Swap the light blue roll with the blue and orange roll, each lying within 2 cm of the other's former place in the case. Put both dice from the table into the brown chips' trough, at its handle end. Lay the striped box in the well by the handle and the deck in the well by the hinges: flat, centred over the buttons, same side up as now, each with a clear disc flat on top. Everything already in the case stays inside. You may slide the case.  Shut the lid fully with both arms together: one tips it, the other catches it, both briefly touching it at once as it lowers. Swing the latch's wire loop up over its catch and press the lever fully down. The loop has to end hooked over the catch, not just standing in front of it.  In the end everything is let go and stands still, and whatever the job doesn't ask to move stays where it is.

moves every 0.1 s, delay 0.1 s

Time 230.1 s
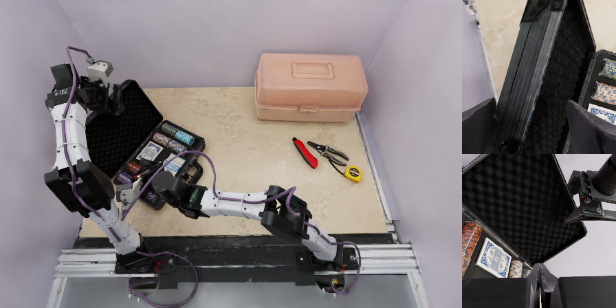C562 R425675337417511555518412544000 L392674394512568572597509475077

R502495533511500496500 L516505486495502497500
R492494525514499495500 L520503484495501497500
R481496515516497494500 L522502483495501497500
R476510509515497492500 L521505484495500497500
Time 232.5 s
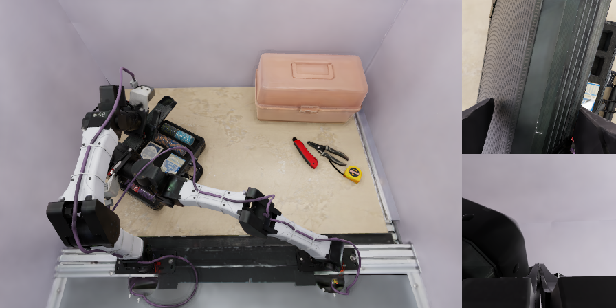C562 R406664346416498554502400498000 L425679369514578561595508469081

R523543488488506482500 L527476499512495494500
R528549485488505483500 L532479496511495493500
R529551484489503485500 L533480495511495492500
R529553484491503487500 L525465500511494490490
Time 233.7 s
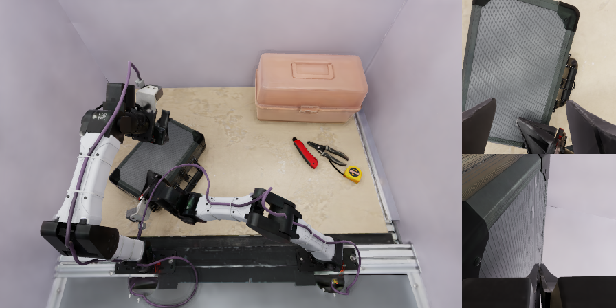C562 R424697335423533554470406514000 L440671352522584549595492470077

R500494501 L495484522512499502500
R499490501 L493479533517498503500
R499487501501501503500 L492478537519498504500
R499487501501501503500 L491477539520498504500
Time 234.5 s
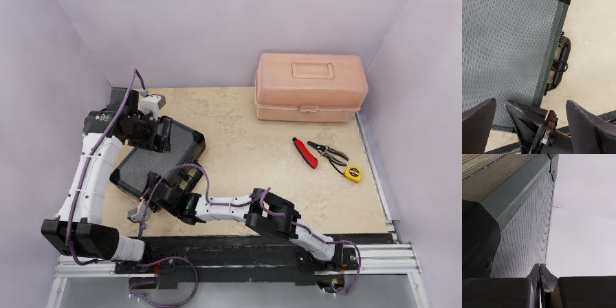C562 R425699335423535554468407515000 L439672350521586546595492471077

R499487501501500503500 L497481531516500502500
R499487501501500503500 L500486525513500501500
R499488501501500503500 L501489520510500500500
R499489501501500503500 L502492515508500499500
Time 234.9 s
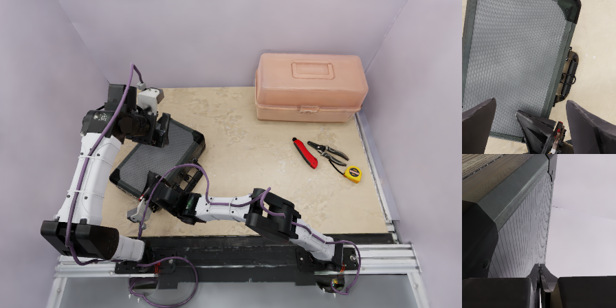C562 R424699335423535554468406515000 L438669355519582554596497471077

R500490501 L502494511505500499500
R500491500 L502496507503500499500
R500492500 L501499502
R501493500
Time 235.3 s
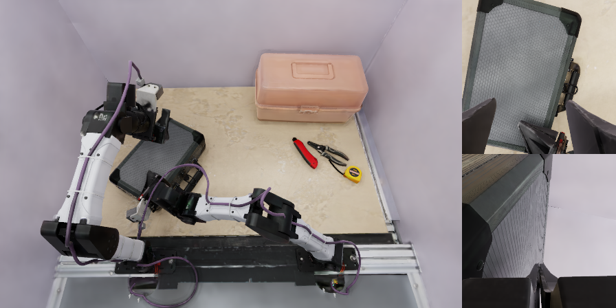C562 R424698335423533554470406514000 L439667358519579558596498471077

R501494500 L501502499
R501494500 L501502498
R501495500 L501502498
R501497500 L500502498
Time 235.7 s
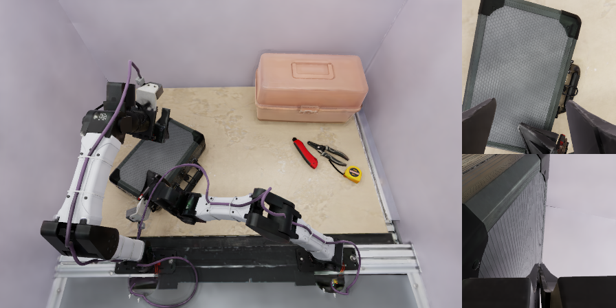C562 R424697335422532554470406514000 L439667358519579559596498471077

L501502498
R500503499 L501502498
R500504499 L501502498
R500504500 L500502498
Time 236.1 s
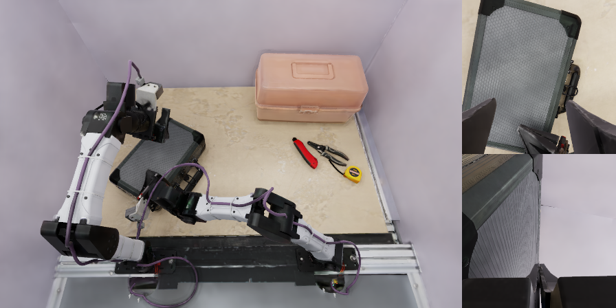C562 R424695335422532554471405514000 L439667358519579559596498471077

R514501495500501499540 L500502498499500499495
R528498490499501499540 L501502498499500499495
R533497488499500499536 L501502498
R532493488493502505506 L501502498
R528494490487504511500 L501502499
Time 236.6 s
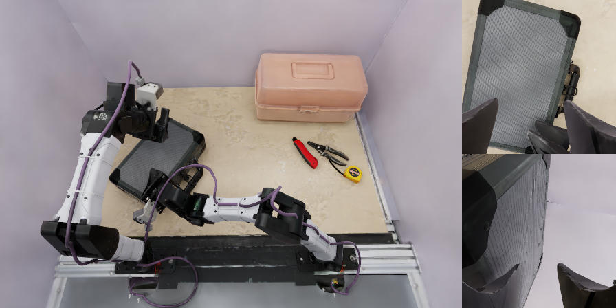C562 R432693333423533554470406514043 L439667358520579559595498470072

R528504491480506514500 L500502499
R528512492476507515500 L500502499
R524515493474507516500 L500502499
R522516494473507516500 L500502499
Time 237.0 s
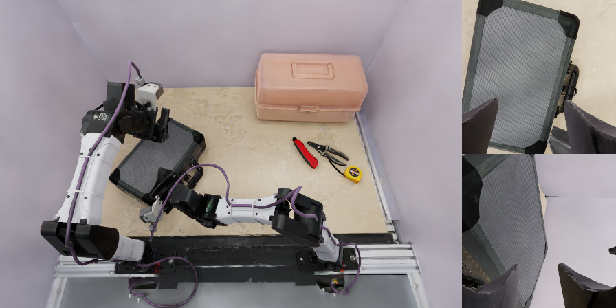C562 R440690330421531553484406531043 L439667358520579558595498470072

R521517497472508516500 L499502499
R521518500472508516500 L499502499
R520520501472508516500 L499502499
R518522502472508516500 L499502499
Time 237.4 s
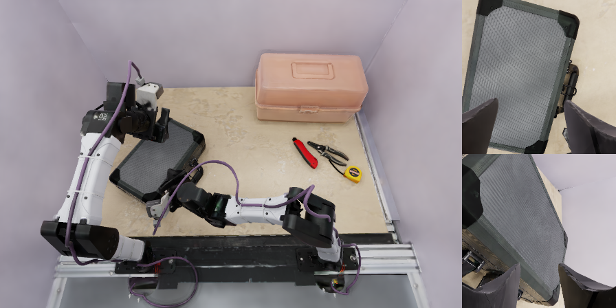C562 R446691330420530552502415552043 L439667358520579558595497470072

R516525502472507516500 L493495489505503505500
R515526503472507517500 L487489480510506510500
R514527504472507517500 L481483472516509515500
R512527505472507517500 L477473473522511518500
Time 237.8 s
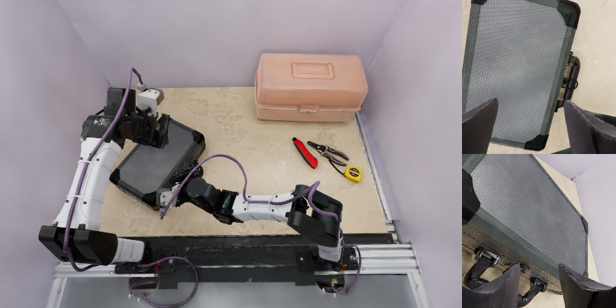C562 R451695332420530552518430569043 L437668351520579558594501466072

R511526506472507517500 L476475476525512520500
R510526506472506517500 L476481478524512521500
R510527506472506517500 L476489478523511522500
R510529505472506517500 L476490478523511522500
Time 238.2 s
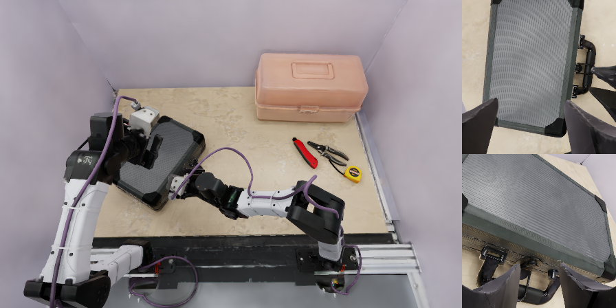C562 R455699335419529551534452581043 L432664339517569571588523457072

R507526501479504512500 L482489490518507517500
R506527500480504511500 L483488492517507516500
R505528499481503509500 L486488495516506515500
R507531501481503508500 L485495493515506515500
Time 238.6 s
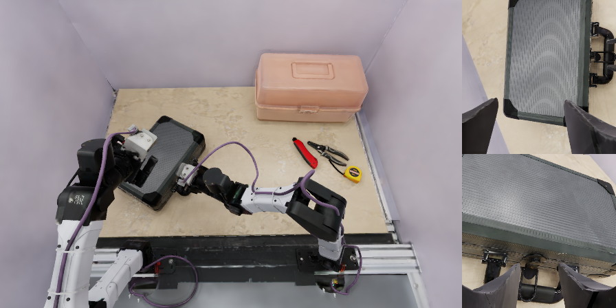C562 R456700337417525551544471585043 L428663331514560579580540455072

R507532501484503505500 L489493496512505511500
R506533500485502503500 L491487498512504510500
R505535498486502502500 L494487501511505509500
R506537498487501501500 L495493500509505508500
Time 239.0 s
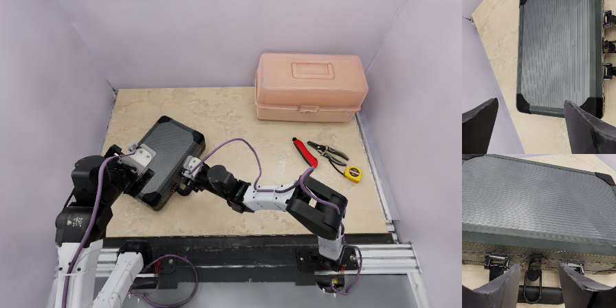C562 R457700338417523550548484586043 L425663327512553584574551457072

R507539500487502500500 L494493499509505507500
R507540500488502499500 L495490499509504507500
R506540500488502499500 L497490500509505507500
R507541499488501499500 L498491500508505507500
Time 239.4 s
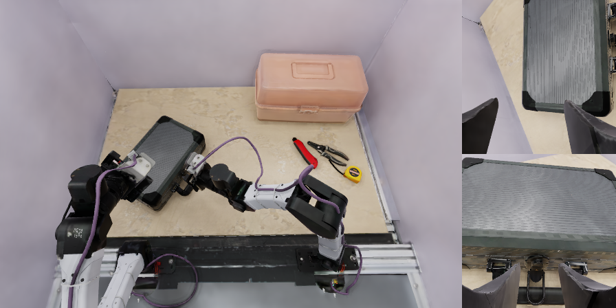C562 R457700339416521551550492586043 L424663324512550586571556457072

R507541499489501498500 L497492501508504506500
R507540498490501497500 L497491504506503504500
R505538497492500496500 L499492506505502503500
R504537496493500495500 L500491507505502503500
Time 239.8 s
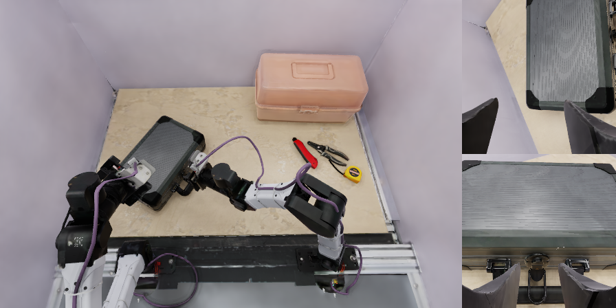C562 R458701340416521551551497586043 L423663322512548587568559458072

R505537496493500495500 L500491507504502502500
R505538497493500494500 L500491507504502502500
R505535497494500494500 L500492507504501502500
R504523498496500496500 L499494505503501502500
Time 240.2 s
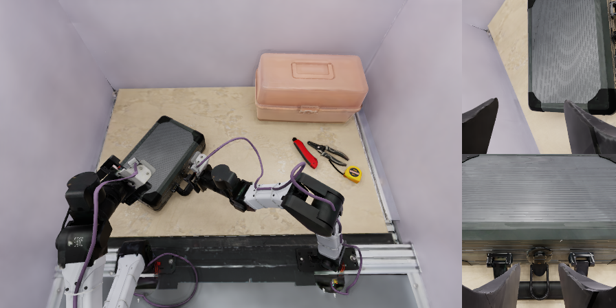C562 R459708339417526549551499586043 L423662323513546588567561458072

R502508499 L499496504
L499499502
R500497501
R500498501
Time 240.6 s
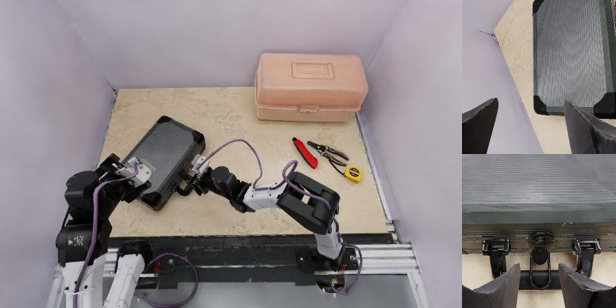C562 R459711338417528549551500586043 L423661324513545588566563458072

R500497501
R500498501
R500498500
R500498500
R500498500
R500498500
R500498500
R495498503504500506489
R490498506507499512489
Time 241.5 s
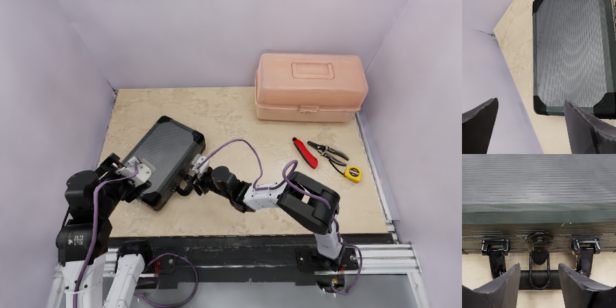C562 R459711339417528549551500586041 L423661324513545588566563458072

R488499507510499516492
R490504506511499518500
R491501505508499514500
R490492506507500511500
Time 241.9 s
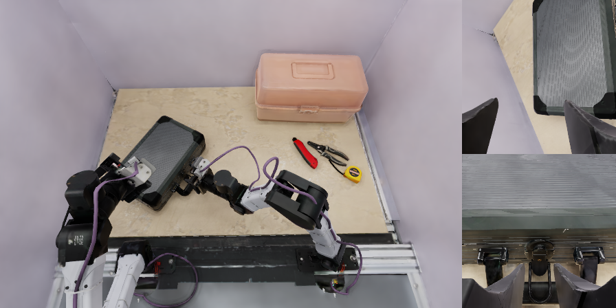C562 R456714340415515550550500586033 L423661324513545588566563459072

R490486506505500508500
R489486506504500507500
R487490507503500505500
R488493507502500504500
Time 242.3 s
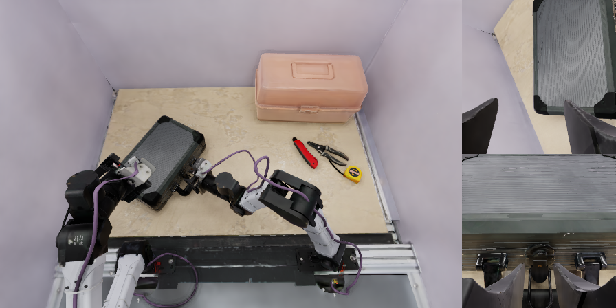C562 R455712341414509550550500586033 L423661324513545589566563459072

R489495506502500503500
R490496506
R491498505
R492498504
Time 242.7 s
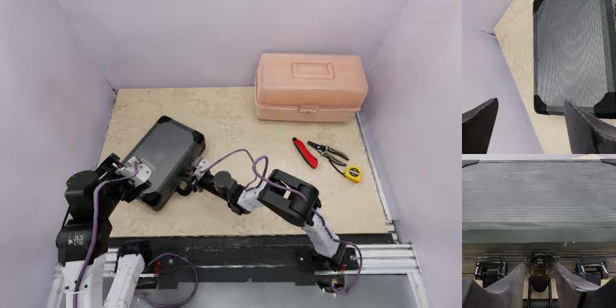C562 R453711342414508550550500586033 L423661324513545589566563459072

R494499503
R494498503
R494498503
R494498503
R495499502
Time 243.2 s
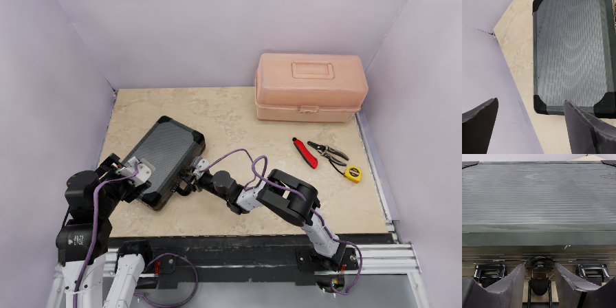C562 R452711343414507550550500586033 L423661324513545588566563458072

R498499501
R499498500
R499497500
R499497500
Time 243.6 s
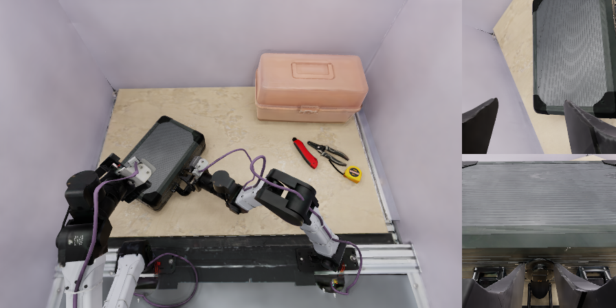C562 R452712343414507550550500586033 L423661324513545588566563458072

R499497500
hold
hold
hold
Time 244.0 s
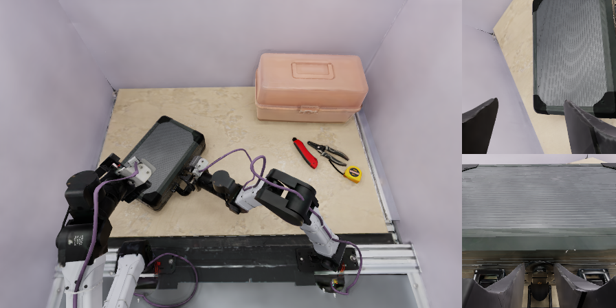C562 R452711343414506550550500586033 L423661324513545588566563458072

hold
R500501500500500500467
R500503500500500500467
R500503500500500500480
R500503500500500500493
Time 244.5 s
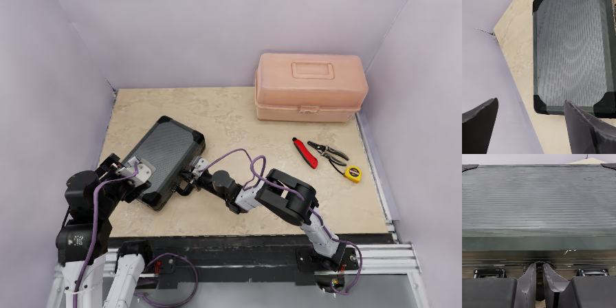C562 R452711343414506550550500586008 L423661324513545588566563459072

R500503500500500500493
R500503500500500500493
R500503500
R500503500
R500503500
R500503500
R500503500
R500503500
R500503500
R500503500
R500503500
R500503500
R500503500
R500503500500500500520
R500503499500500500520
R500506499500500500518
R500507499
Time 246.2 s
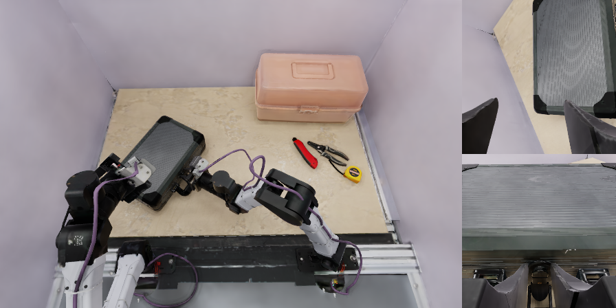C562 R452712343414506550550500586027 L423661324513545588566563459072

R500505500
R501503500
hold
hold
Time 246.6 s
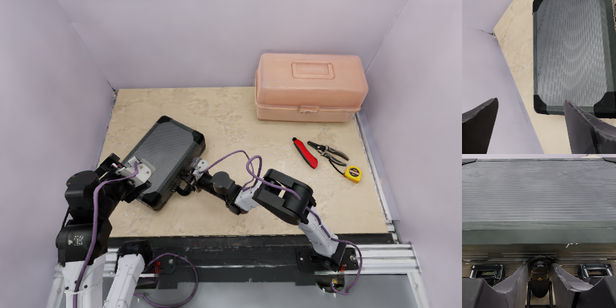C562 R452713343414506550550500586027 L423661324513545588566563459072

hold
hold
hold
R500499499500500500473
R500499500500500500473
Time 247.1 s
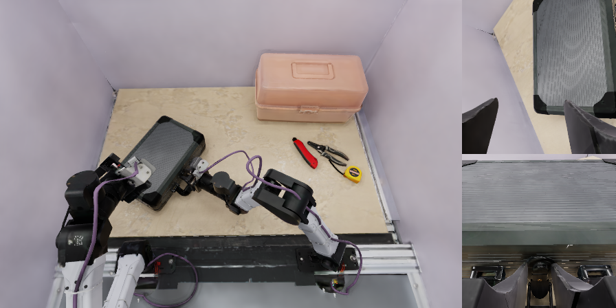C562 R452713343414506550550500587017 L423661324513545588566563459072

R500499500500500500483
R501499500500500500484
R500499500500500500483
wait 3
R500495500499500498490
R500492500498500497490
R500489500498500496490
R499486501497500495490
R499483501497500494490
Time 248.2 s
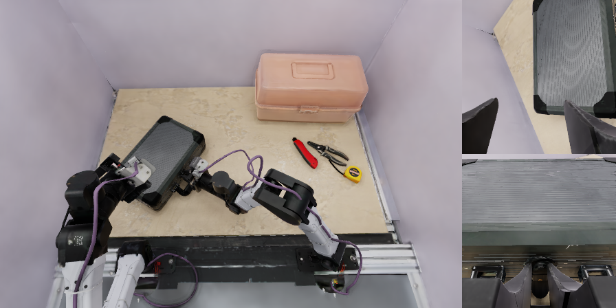C562 R452713343414508550550500587017 L423661324513545588566563459072

R499479501497500494490
R499476501497500495490
R499472501497500495490
R499468501498500496490
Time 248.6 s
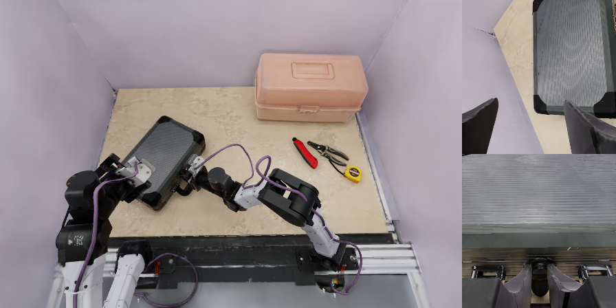C562 R451713343415517549550500587018 L423661324513545588566563459072

R498464501498500497490
R498464501
R499464501
R499464501503500504490
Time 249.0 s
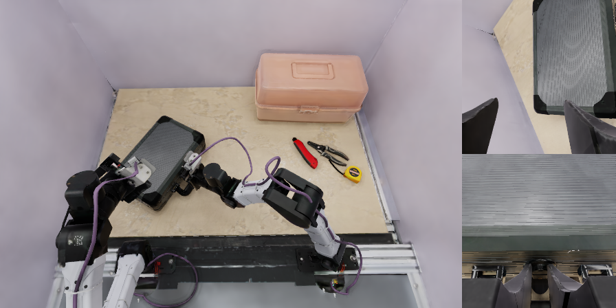C562 R451713344416525548550500587017 L423661324513545588566563459072

R499464501503500505490
R499464501504500505490
R499464501504500505490
R499464501503500505490
R499464502503500505490
R499464502503500505490
R499464501504500505490
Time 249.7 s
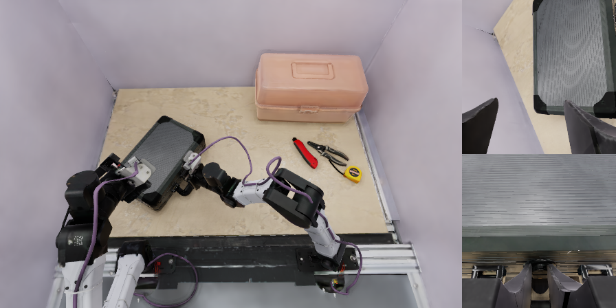C562 R451713344416526548550500587017 L423661324513545588566563459072

R499464500504500505490
R499464501504500505490
R498464502504500506490
R500500500500500500490
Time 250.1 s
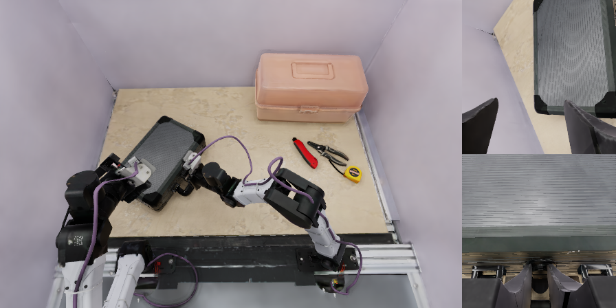C562 R452714343417527548550500586017 L423661324513545588566563459072

R500500500
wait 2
R500499500500500500514
R500499500500500500507
R500499500500500500507
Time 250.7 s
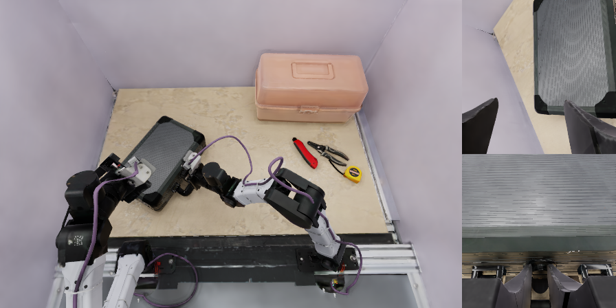C562 R452713343417527548550500586027 L423661324513545588566563459072

hold
R500502500
R500503500
R500503500
R500501500
R500499500
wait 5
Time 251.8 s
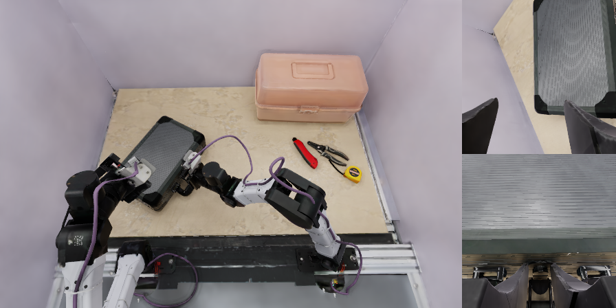C562 R452713343417527548550500586025 L423661324513545588566563459072

hold
hold
hold
hold
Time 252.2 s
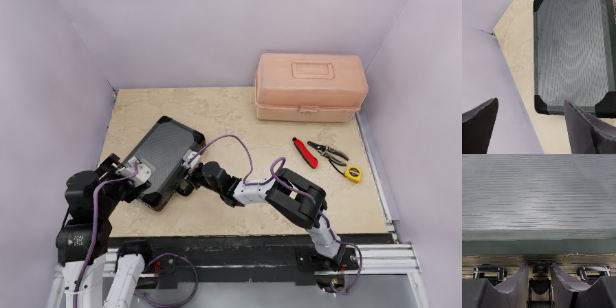C562 R452712343417527548550500586025 L423661324513545588566563459072

hold
R500501500500500500475
R500501500500500500475
R500502500500500500486
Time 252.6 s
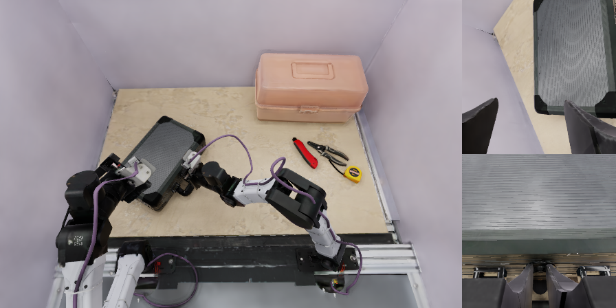C562 R452712344417527549550500586008 L423661324513545588566563459072

R500501500500500500493
R500501500500500500493
R500502500500500500493
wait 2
R500498500
R500495500
R500493501
R500490501
R499486501500500499493
R499483500
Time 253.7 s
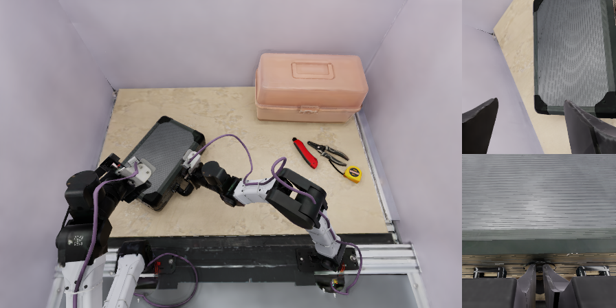C562 R452712344417528548550500586008 L423661324513545588566563459072

R498480500500500499493
R498477501
R498474502500500500493
R498472503
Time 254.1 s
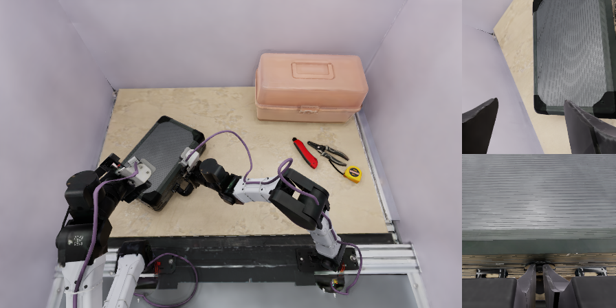C562 R451710344418532548550500586008 L423661324513545588566563459072

R497469503501500501493
R496467503501500501493
R496469502
R496472502502500503493
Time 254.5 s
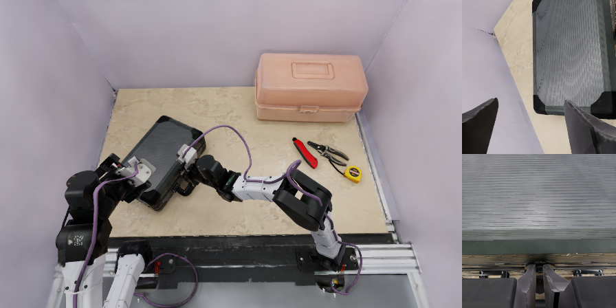C562 R451707344419536547550500586008 L423661324513545588566563459072

R497475502503500505493
R497475503503500505493
R497475503504500505493
R497476502504500505493
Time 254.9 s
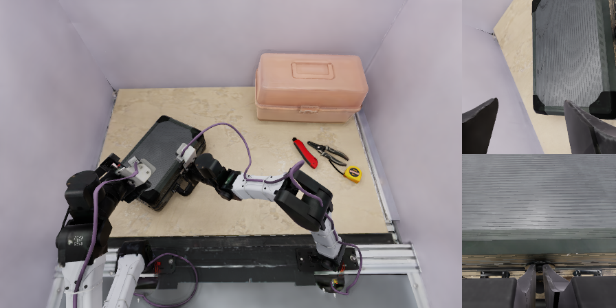C562 R451707344420537547550500586008 L423661324513545588566563459072

R497476502503500505493
R497477503504500505493
R497478503503500505493
R497479502503500505493
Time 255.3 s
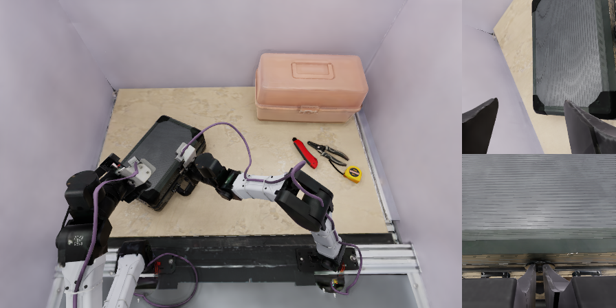C562 R451706344420536547550500586008 L423661324513545588566563459072

R497480502503500505493
R497480502503500505493
R497480502503500505493
R497480502503500505493
R497480502503500505493
R497480502503500505493
R497480502503500505493
R497480502503500505493
R497480502503500505493
R497480502503500505493
R496476503503500505493
R495471503503500504493
R493466504502500504493
R492462505502500504493
R491459507503500504493
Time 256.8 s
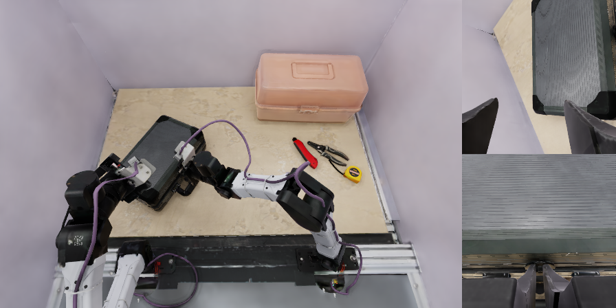C562 R451704344420539546550500586008 L423661324513545588566563459072

R489456507503500504493
R487454508503500505493
R486451509504500506493
R484450510504500507493
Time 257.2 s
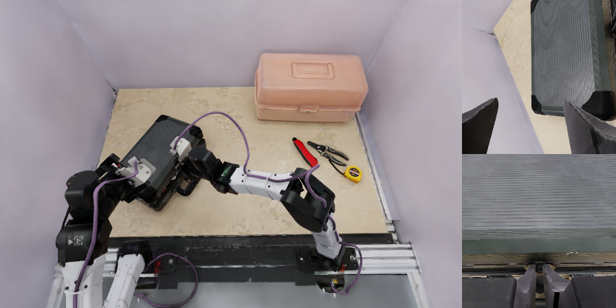C562 R450700345422544545550500586008 L423661324513545588566563459072

R483450511505500507493
R482451512505500507493
R482457512504501506493
R483466511502501503493
